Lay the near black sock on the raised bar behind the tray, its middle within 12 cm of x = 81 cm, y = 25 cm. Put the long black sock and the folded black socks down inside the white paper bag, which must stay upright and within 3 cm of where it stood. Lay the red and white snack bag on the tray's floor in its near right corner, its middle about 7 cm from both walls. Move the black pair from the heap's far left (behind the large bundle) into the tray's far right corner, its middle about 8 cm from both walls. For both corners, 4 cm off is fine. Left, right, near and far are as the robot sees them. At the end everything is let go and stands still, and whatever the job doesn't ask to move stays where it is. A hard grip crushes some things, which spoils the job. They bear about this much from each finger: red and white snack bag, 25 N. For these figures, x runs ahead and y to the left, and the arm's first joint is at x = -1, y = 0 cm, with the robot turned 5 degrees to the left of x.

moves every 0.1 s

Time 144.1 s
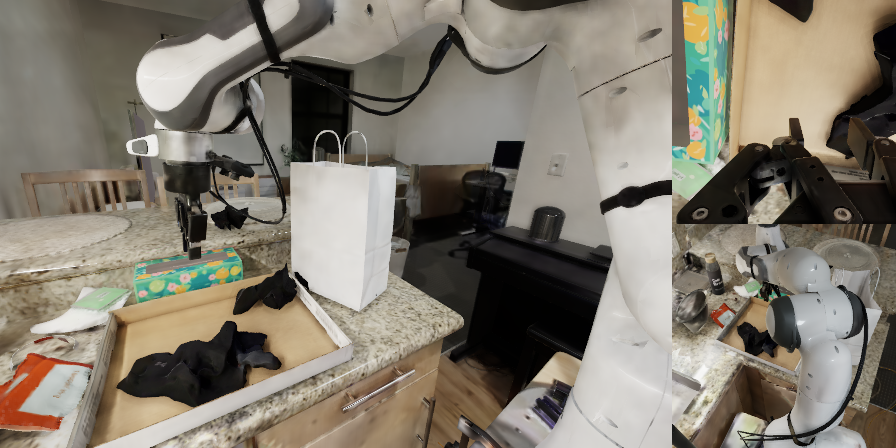C518 R432557372493600498565503424039e547463337

R462504475492481505500
R467505479493485505500
R464509475493484505500
R462512472493481505500
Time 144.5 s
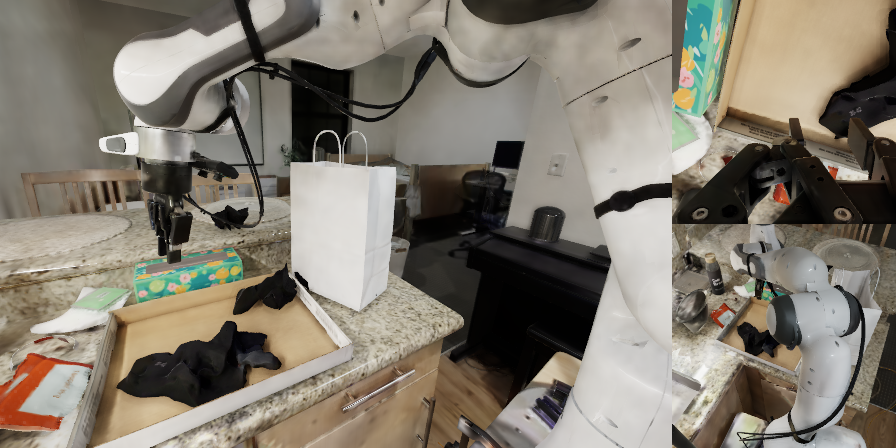C518 R424557365491599493577503437039e544466338

R466512475494484505500
R463513472494483505500
R461515470495481505500
R466513475495484504500
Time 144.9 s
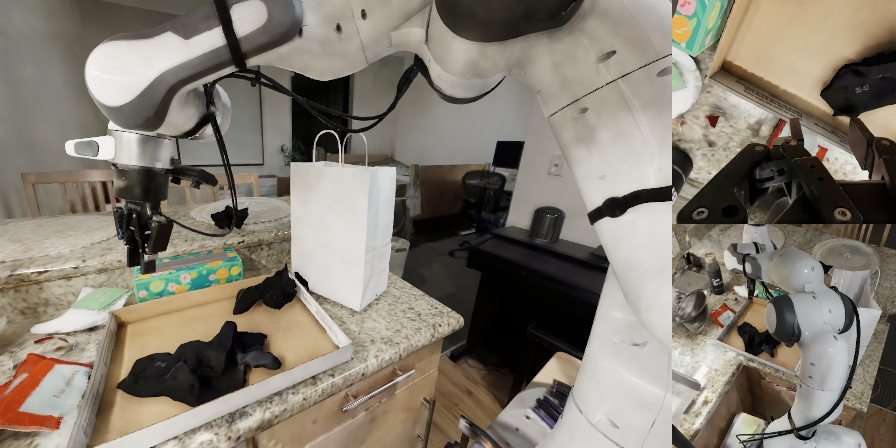C518 R416559357488599488588505453039e539471340

R464515473496482504500
R461516472496480504500
R466515477497483504500
R464516476497483504500
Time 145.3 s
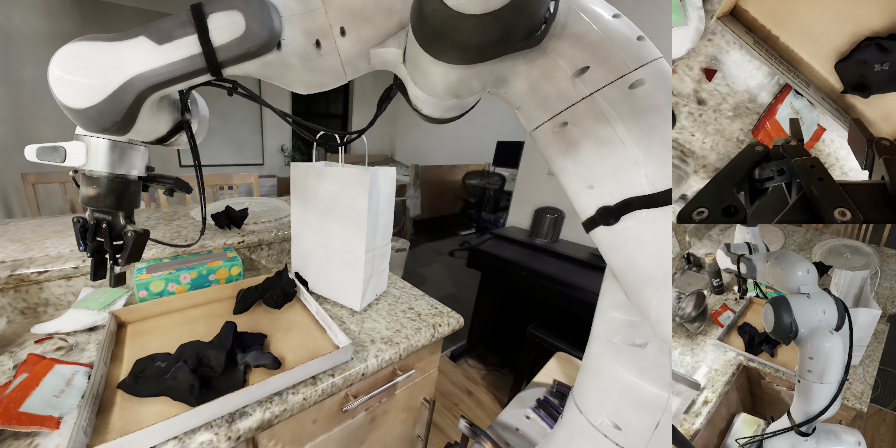C518 R408561349488598483595507470039e533477340

R465516477497483504500
R466516478497484504500
R472514484497489503500
R475514487498491502500
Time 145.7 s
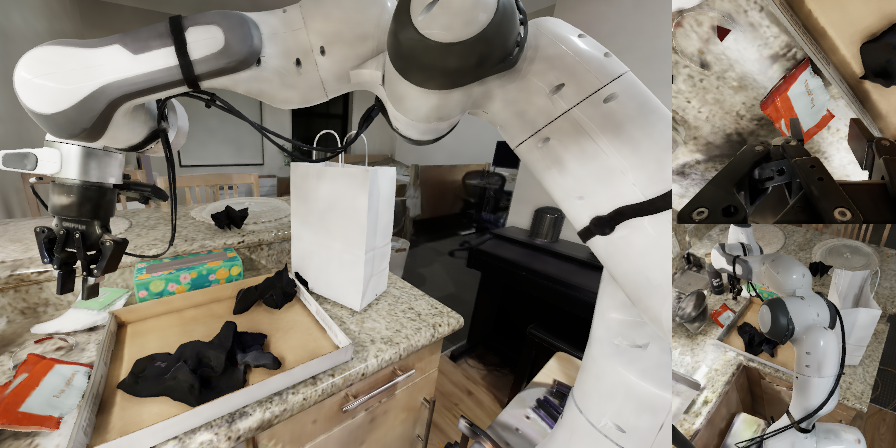C518 R401563343487597479598509484039e528483340

R478513488498491502500
R479512488498492502500
R480512488498493502500
R482512489498494502500
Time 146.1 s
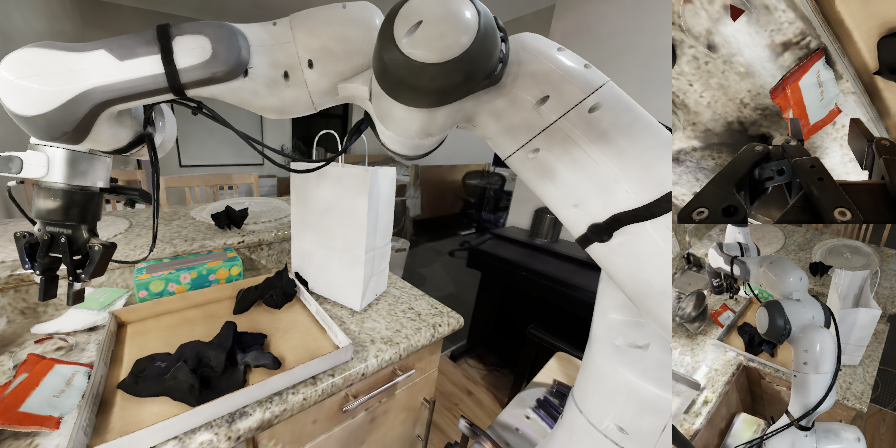C518 R398564340488597477599511492039e524488340

R483512490499494502500
R484511490499495502500
R485511490499495501500
R486511490499495501500
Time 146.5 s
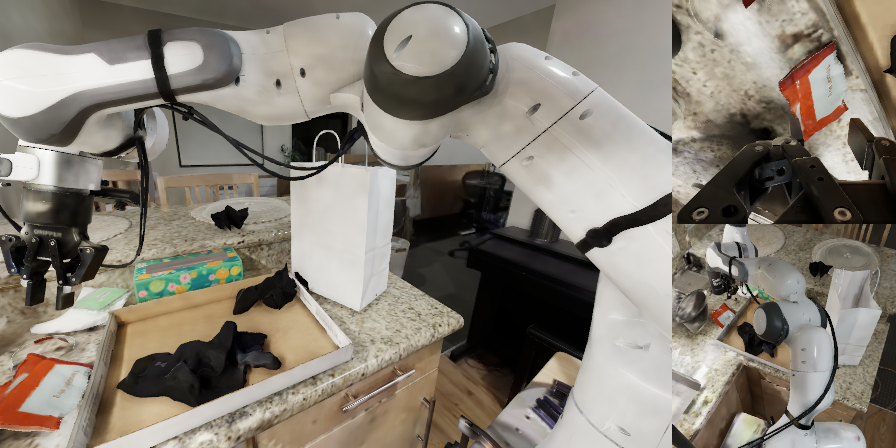C518 R395564338488596476599512498039e522491339

R488511492499497501500
R490511494
R492511496
R493510497
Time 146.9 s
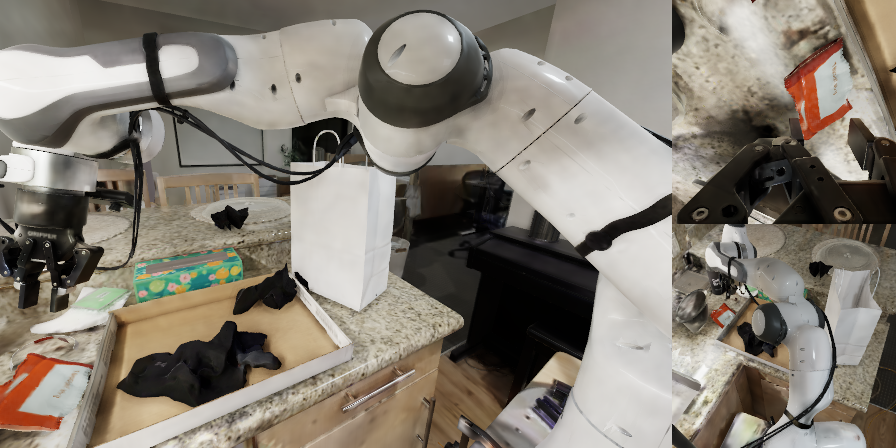C518 R394565338488596476599513499039e521493338

R494509496
R494509496
R495509496
R496507497
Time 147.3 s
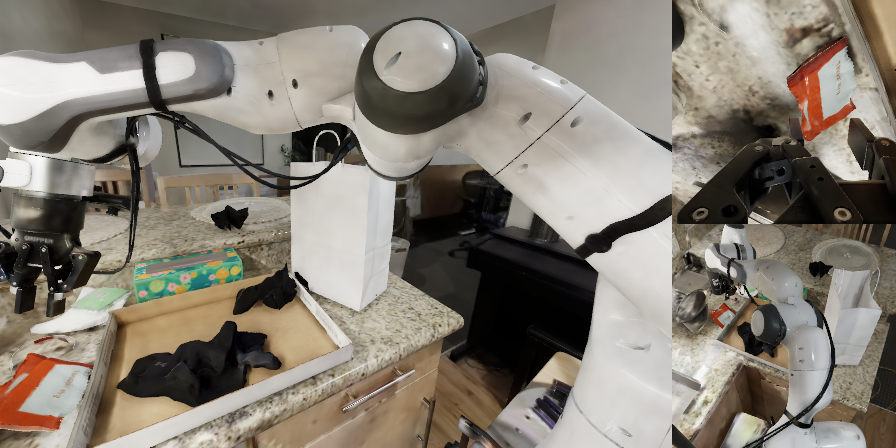C518 R393566336488596475599513500039e520495338

R498503500
R499500501
R500498502
R500499502
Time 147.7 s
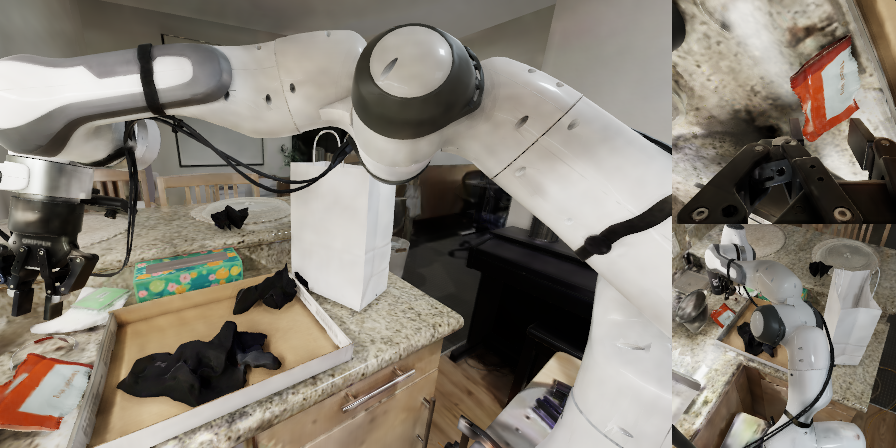C518 R392567336487596475599513499039e520496338

hold
hold
hold
hold
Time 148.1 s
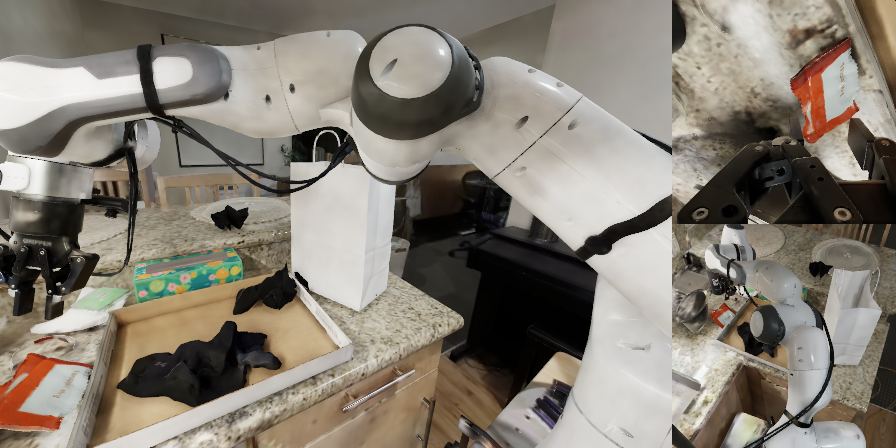C518 R392567337488596475599513500039e519496338

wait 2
R497513496
R494527492
R490540488499501500500
R489535489
R488538489
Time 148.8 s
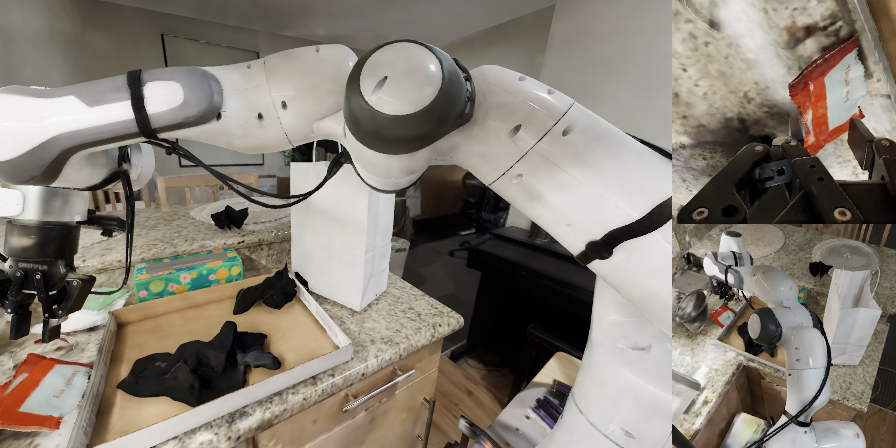C518 R392576333489596475599511500039e517500337

R488538489500503501500
R489529492500503501500
R492529490500503501500
R494529489500503501500
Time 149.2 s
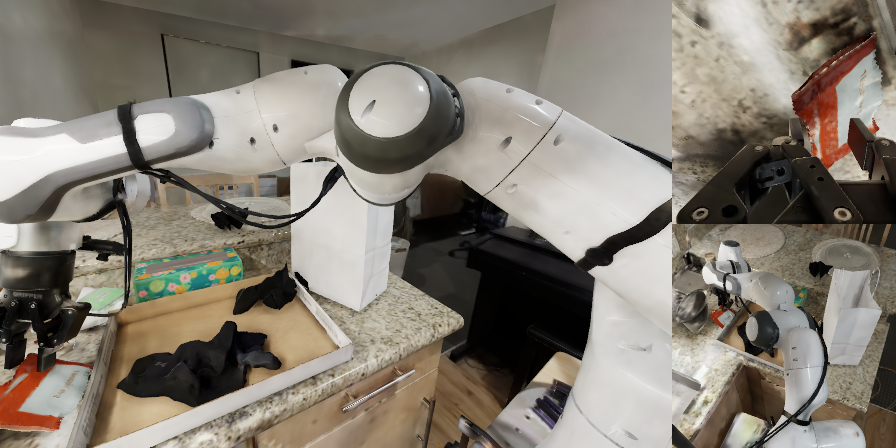C518 R390586330489596475599511501039e516504335

R493523492499510500500
R494517494498518498500
R493510498498524497500
R494506499497527496500
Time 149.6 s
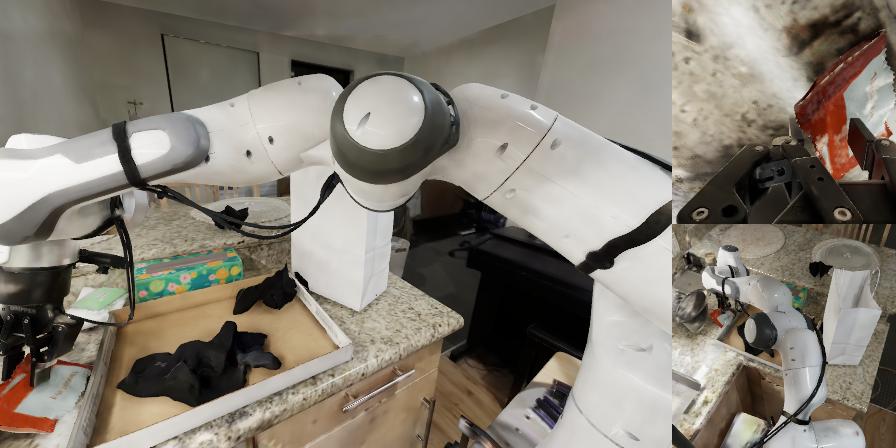C518 R389590329488596476599509487039e515506335

R494506498496529496500
R494505498495530495500
R496504498494530495500
R497504498494530495500
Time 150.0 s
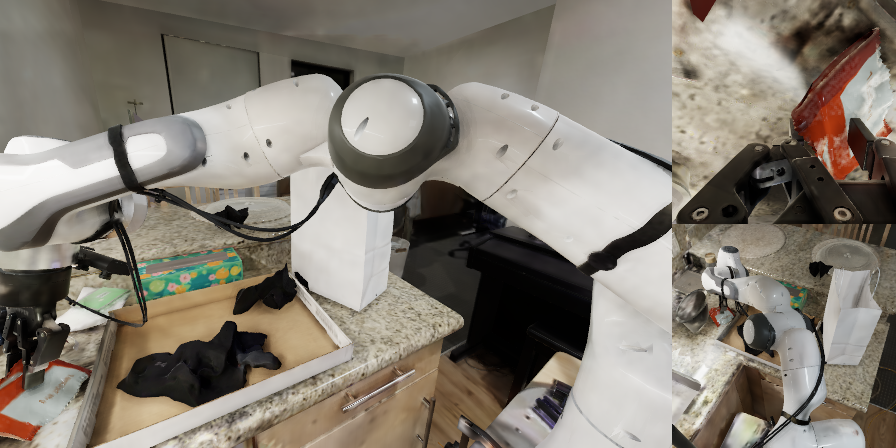C518 R387591330486596477593505464039e514506334

R497503498494530495500
R499503499495530495500
R501503499495530495500
R503503499494530494500
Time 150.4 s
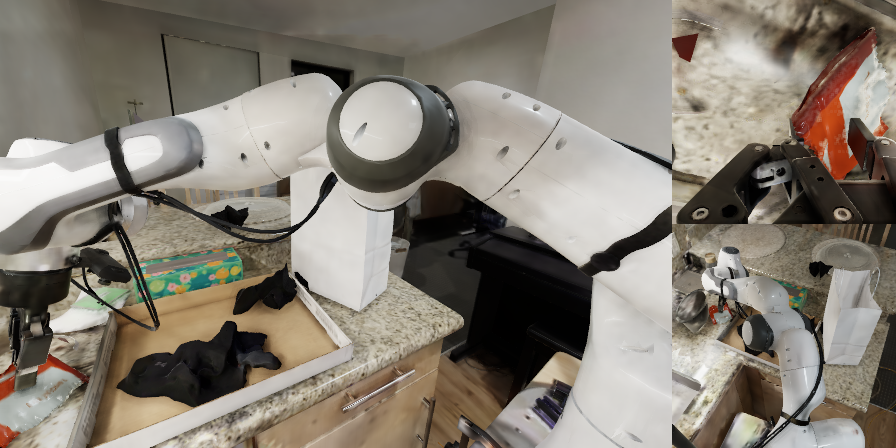C518 R386591331484596477578498437039e514506333

R505503499494530494500
R507502500494530494500
R508502500494531494500
R509502500494531494500
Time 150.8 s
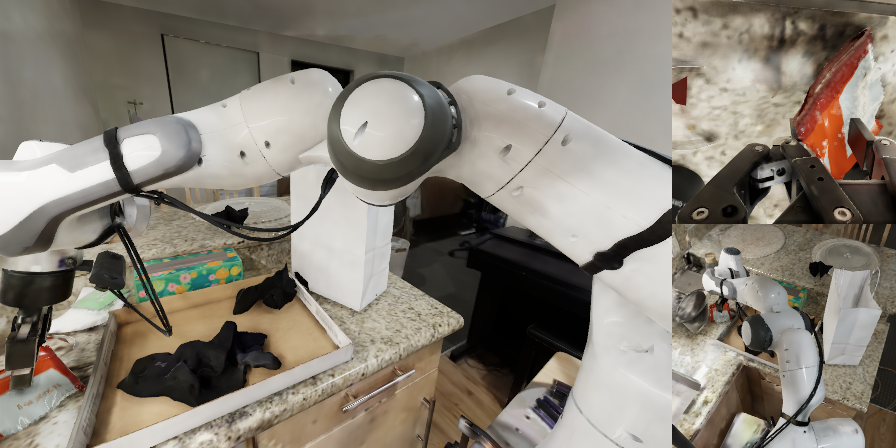C518 R385591332482596477557492419039e514505333

R510502499493530494500
R511502499492530494500
R512501499491529495500
R512501499491529495500
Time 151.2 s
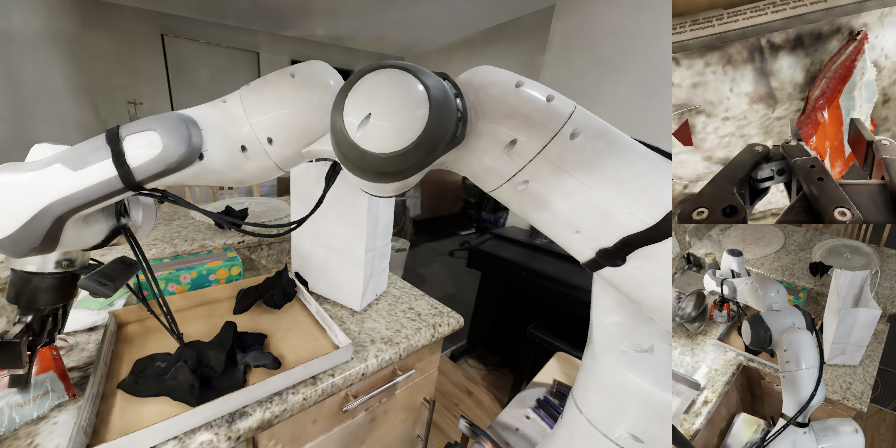C518 R386592333480595476533484407039e515502333

R513501499491529494500
R514500499490530494500
R514500498490530494500
R515500498490529494500
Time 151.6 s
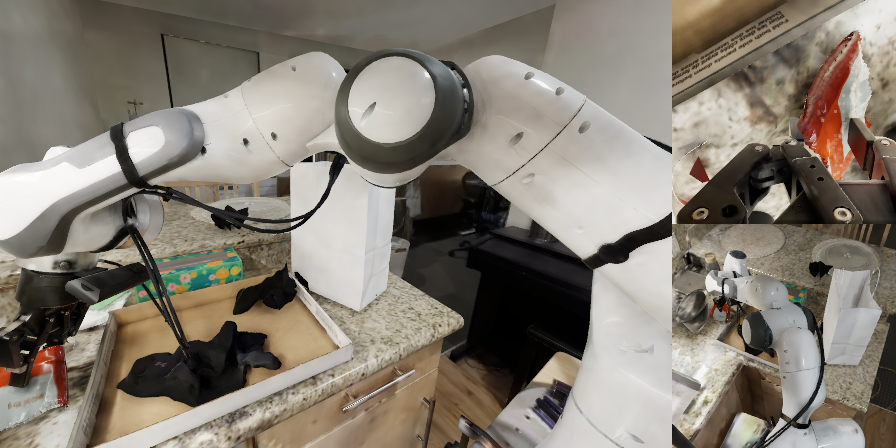C518 R387592333478594475506475403039e516499333

R515499497489529493500
R516499497489529493500
R515499496489529493500
R515499496489529493500
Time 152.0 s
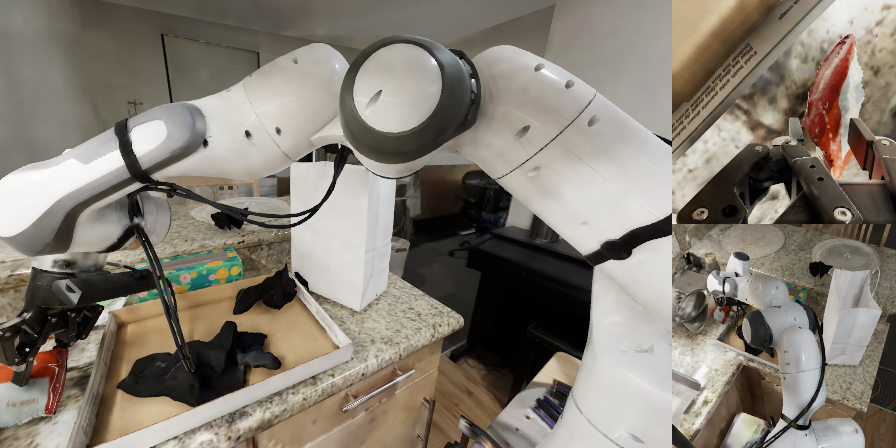C518 R388592333476593472480467408039e518497333

R515499495489529493500
R515499495489529493500
R515499494488529493500
R515499494488529492500
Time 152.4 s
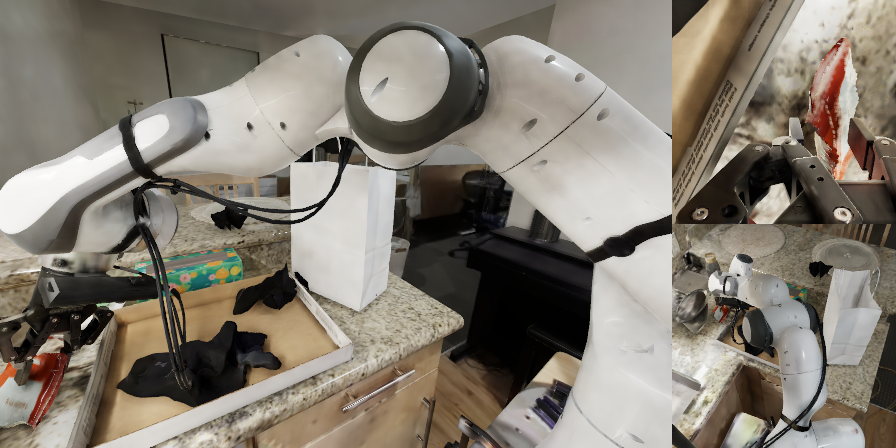C518 R390592333474592470455460420039e519494333

R514499494491521494500
R512499495495514496500
R510499495497508497500
R509499495497506498500
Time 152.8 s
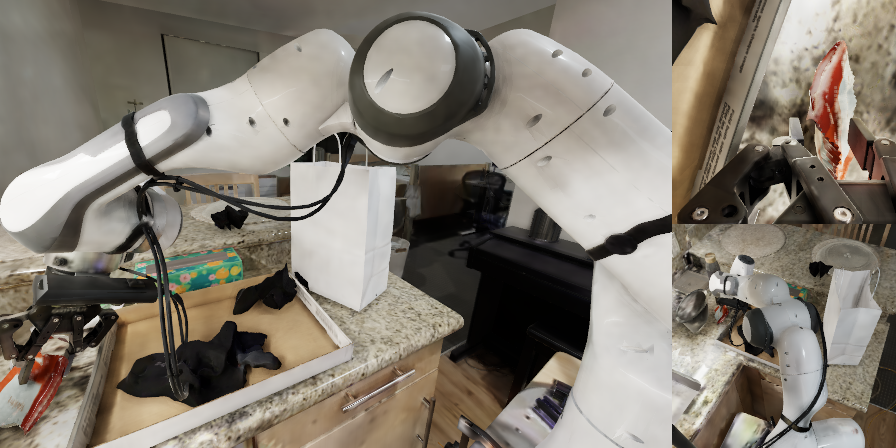C518 R391592333473591469445459427039e520492333

R508499495497505498500
R508499495498505499500
R508499496498504499500
R507500497
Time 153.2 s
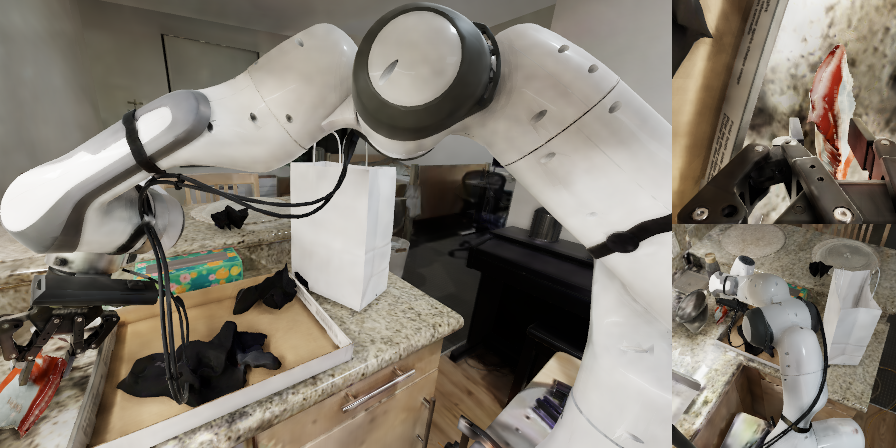C518 R392592332473591468442458430039e520491333

R504500498
hold
hold
hold
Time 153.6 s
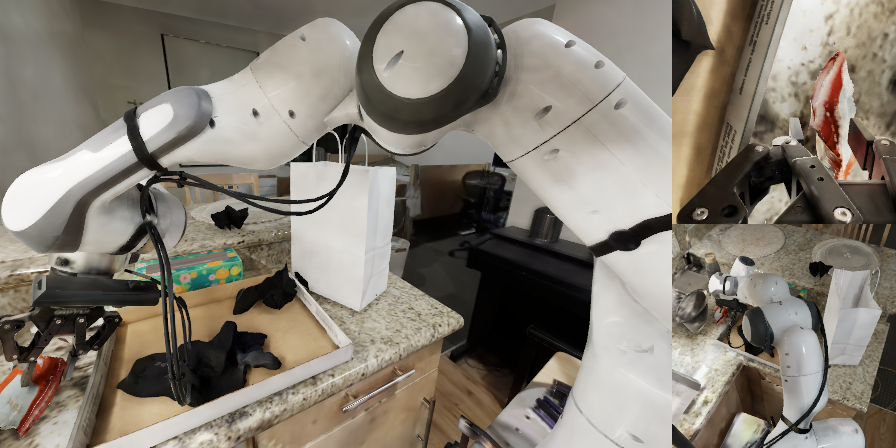C518 R393592331473591468441458431039e521490333

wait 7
R493495503500493500500
R487489506500486500500
R488490506500487500493
R490496507500491500493
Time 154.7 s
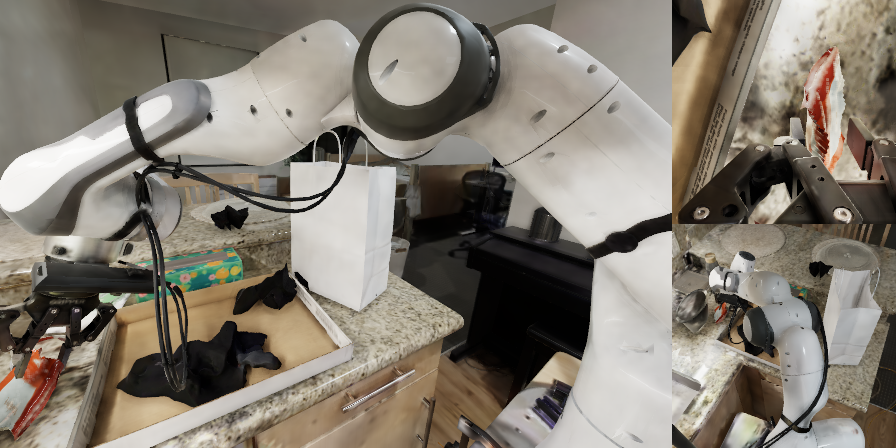C518 R391588332475590465447457427035e520491333

R494503506501494500495
R497507503501495499500
R498507502502496499500
R499505502502496499500
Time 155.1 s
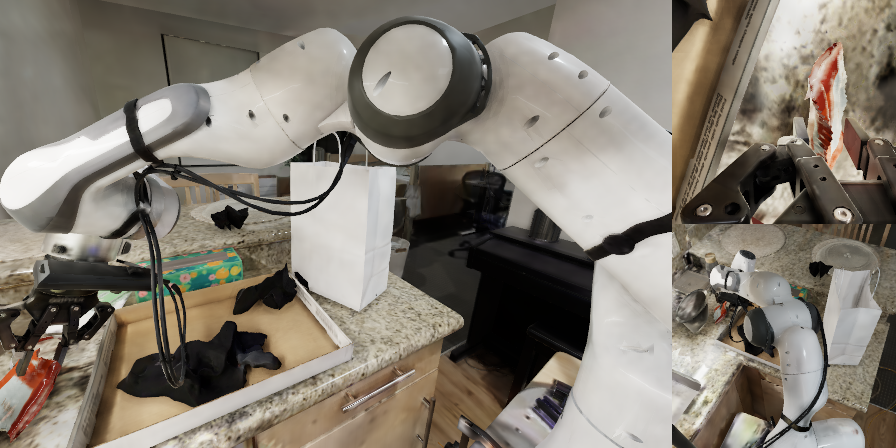C518 R391588333475590465449457426033e519493334

R499504502501497499500
R499502502
R499501502
hold
